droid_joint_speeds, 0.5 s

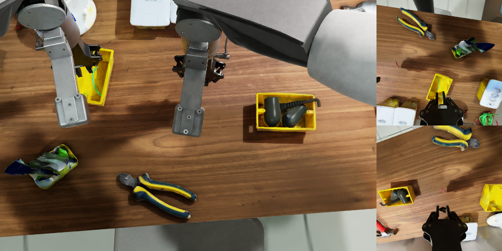R joints 110 9 -126 -79 20 -22 64, 430 -11 89, 0 0 -100, 17 98 0, 22. L joints -112 38 129 -87 -5 -35 -64, 445 203 86, 0 0 -100, -24 97 0, 13. Camera 153 -4 850, 24 1 -97, 2 -100 -1

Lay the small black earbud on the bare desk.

[0.03, -0.02, -0.04, 0.00, 0.03, -0.01, -0.03, 1.00, 0.00, 0.00, 0.00, 0.00, 0.00, 0.00, 0.00, 0.81]
